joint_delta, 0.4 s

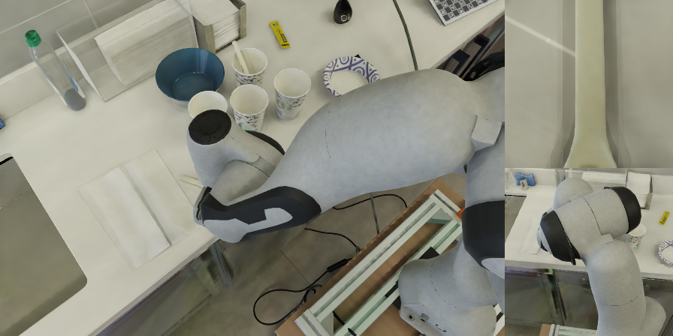R joints 55 17 -26 -134 11 149 38, 456 236 21, 1 -3 -100, 46 -89 3, 58. Camera 173 396 780, 34 -29 -89, -64 -77 1

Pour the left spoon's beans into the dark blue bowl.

R484503516491531515471499
